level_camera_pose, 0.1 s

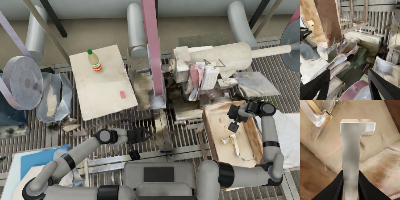R 450 1126 340, -1 100 0, -88 -1 47, 19. L -36 1002 217, 70 70 17, -71 71 0, 53. Camera 1263, -2 93 38, 100 2 0
R612781335499600500412499547019 L491751304570570517429571500053

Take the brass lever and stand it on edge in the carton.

R613783335499600500412500548010 L491751304570570517429571500054
